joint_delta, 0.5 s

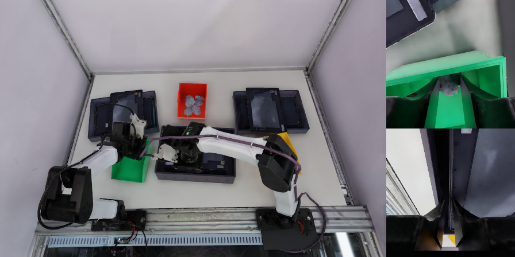R joints 62 111 92 -65 -3 -22, 171 13 96, 0 12 -99, 100 -9 -1, 14. L joints -7 78 33 -13 6 11, 277 260 23, 51 -18 -84, -34 -94 0, 33. Camera -174 -1 953, 52 3 -85, -1 -100 -3

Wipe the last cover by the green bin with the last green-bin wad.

R459393453494531562505 L504448538411505501479
